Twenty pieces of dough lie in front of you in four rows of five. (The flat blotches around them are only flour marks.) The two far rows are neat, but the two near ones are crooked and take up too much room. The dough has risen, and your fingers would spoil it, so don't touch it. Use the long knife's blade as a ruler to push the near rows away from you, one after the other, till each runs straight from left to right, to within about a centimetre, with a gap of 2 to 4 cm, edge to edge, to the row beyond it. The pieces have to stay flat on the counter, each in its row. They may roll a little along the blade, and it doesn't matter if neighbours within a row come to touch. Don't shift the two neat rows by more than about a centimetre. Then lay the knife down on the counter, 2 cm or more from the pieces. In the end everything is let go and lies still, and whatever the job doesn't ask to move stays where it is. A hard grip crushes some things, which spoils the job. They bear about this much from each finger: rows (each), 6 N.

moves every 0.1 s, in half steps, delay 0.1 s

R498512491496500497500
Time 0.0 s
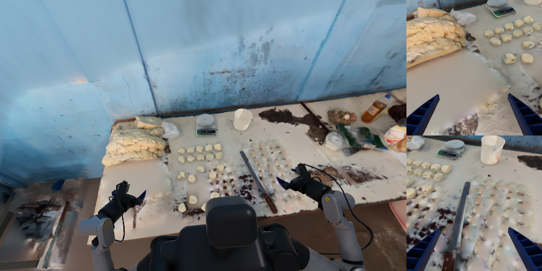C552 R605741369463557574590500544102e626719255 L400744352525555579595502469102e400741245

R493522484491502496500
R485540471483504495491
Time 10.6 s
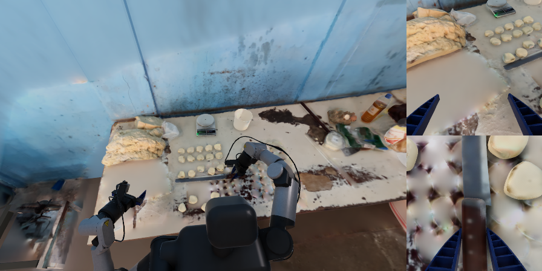C552 R539792391461591486492512599035e581697345 L400744352525555579595502469102e400741245

R499502528506502501490e493522503
R495500524
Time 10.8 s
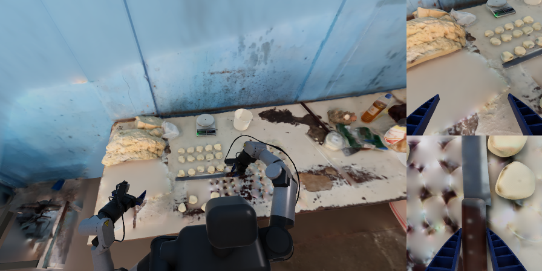C552 R539792394461591488492510599035e580699345 L400744352525555579595502469102e400741245

R499500518504500501490
R499500516
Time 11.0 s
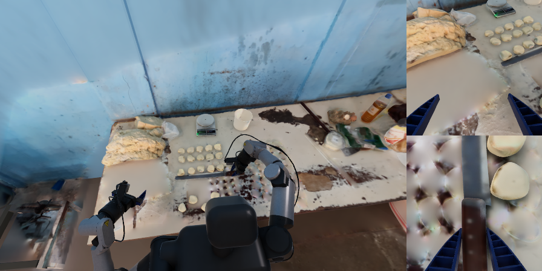C552 R539792396461591489492509599035e578701345 L400744352525555579595502469102e400741245

R502500513
R500502512502502500490
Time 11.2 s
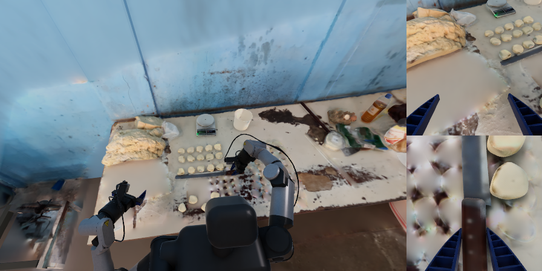C552 R539792397460591490492508599035e578701345 L400744352525555579595502469102e400741245

R499502514504502501490
R499500514
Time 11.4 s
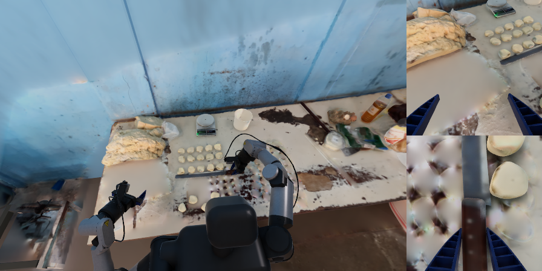C552 R539792398460591490492507599035e577702346 L400744352525555579595502469102e400741245

R499500514504502499490
R500500508e506500499
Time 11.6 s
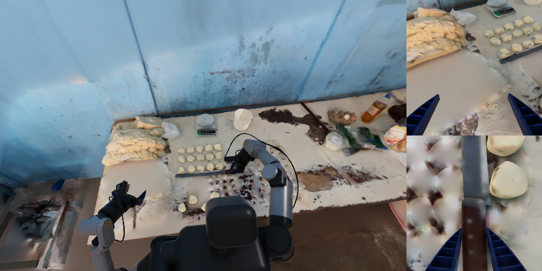C552 R538792399460591491492506600035e576703346 L400744352525555579595502469102e400741245

R501500504
hold
